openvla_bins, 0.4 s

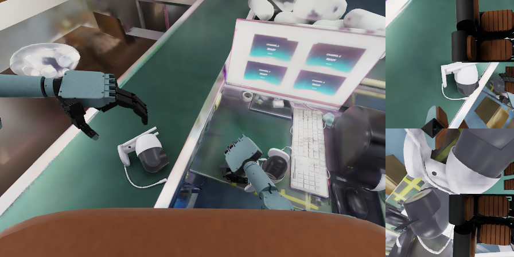R 199 146 691, 63 61 48, -12 69 -71, 118, tips -79 -51 121, -112 -183 108, -87 -195 104, -14 -81 60, 5 -91 52. L -223 -9 507, -14 74 66, 78 -33 54, 119, tips -78 57 118, -107 190 104, -82 202 100, -12 82 61, 8 91 52. Base. Camera 692, -1 -62 -79

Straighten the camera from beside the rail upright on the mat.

131 130 130 128 128 128 208 128 128 128 128 128 128 128 128 128 128 128 128 128 128 128 128 128 128 128 128 128 206 128 128 128 128 128 128 128 128 128 128 128 128 128 128 128 128 128 128
